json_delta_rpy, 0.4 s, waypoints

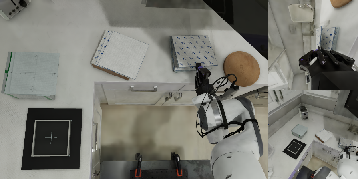R 619 -159 95, 97 5 -25, -25 0 -97, 5. Camera 299 193 990, 23 -7 -97, -2 -100 6

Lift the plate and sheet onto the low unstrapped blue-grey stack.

{"arm": {"position": {"x": 4.9, "y": -1.9, "z": -8.5}, "rotation": {"roll": -0.8, "pitch": -0.7, "yaw": 0.1}, "grip": 0.00}}
